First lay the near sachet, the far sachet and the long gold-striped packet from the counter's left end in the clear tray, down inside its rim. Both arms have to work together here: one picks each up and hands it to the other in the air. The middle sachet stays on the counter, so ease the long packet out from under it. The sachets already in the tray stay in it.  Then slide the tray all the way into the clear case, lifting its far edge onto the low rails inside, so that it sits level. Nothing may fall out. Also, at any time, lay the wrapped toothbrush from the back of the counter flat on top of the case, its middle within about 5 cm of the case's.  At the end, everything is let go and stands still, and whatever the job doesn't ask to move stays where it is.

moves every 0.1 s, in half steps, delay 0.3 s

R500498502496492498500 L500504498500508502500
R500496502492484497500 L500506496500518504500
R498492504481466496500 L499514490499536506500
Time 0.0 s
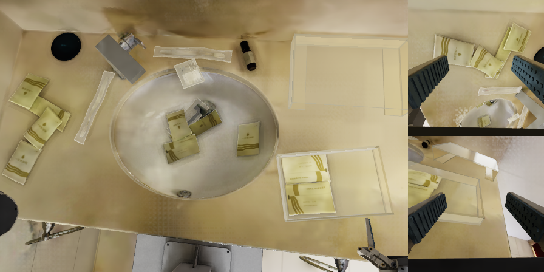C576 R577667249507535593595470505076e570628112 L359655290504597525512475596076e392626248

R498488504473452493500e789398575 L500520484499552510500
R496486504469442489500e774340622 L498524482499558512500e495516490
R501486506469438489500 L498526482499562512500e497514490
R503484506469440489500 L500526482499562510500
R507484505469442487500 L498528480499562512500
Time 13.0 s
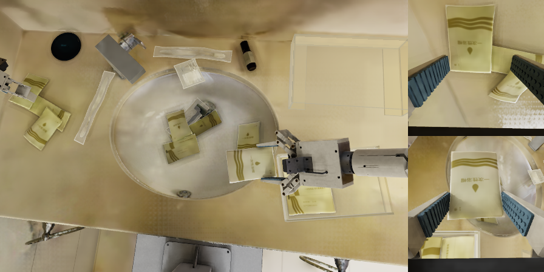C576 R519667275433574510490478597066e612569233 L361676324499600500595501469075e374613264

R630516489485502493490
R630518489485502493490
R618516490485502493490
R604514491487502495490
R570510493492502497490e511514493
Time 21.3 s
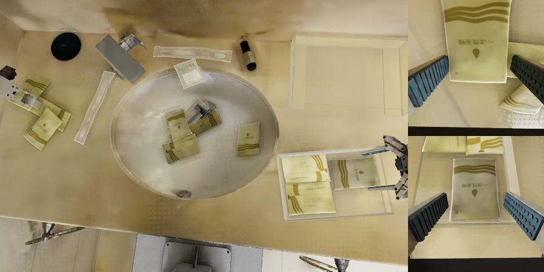C576 R573684271440580496493500600075e622576226 L360685322497600501592504460075e376616262

hold
hold
hold
hold
hold
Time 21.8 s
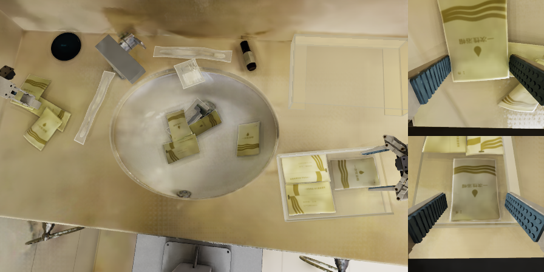C576 R573684271440580496493500600075e622576226 L360685322499600500592501460071e375616262

L500500500500500500494
L500500500500500500494
L500500500500500500495
hold
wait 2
L502492500500500500506
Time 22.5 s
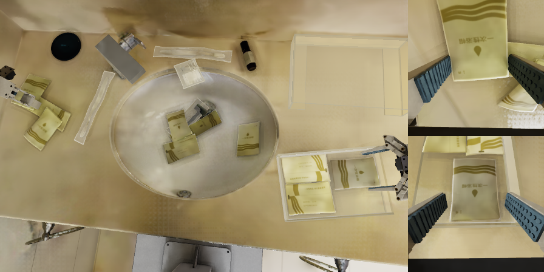C576 R573684271440580496493500600075e622576226 L360685322499600500592501460068e375615262

L502484500
L506480501500500500490
L510478501
L506488499
L502496500
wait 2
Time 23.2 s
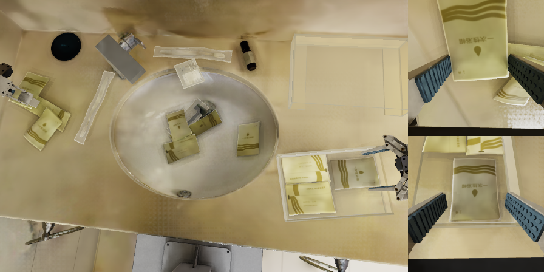C576 R573684271440580496493500600075e622576226 L361681322499600500592501460068e376614263

hold
R500486500 L506486499
R500472498 L514472499
R472456499502500502500 L536466478509518507490
R442444500506498503500 L554464456518536514490
R406456504513496505500 L572470438522546518490
R378472507515496507500 L579472427524554522490
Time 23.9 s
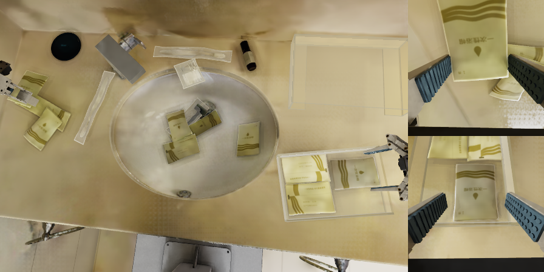C576 R570678271440580496493499600075e622573225 L365675320497600503589504455068e382616258

R370476505515496507500 L582474423526556521490
R370476507517496506500 L582476423526556521490e544574381
R370476507517496506500 L583478425526556521490e518574384
R370478505515496507500 L579480425526556521490
R370478503515496509500 L575482426524554520490
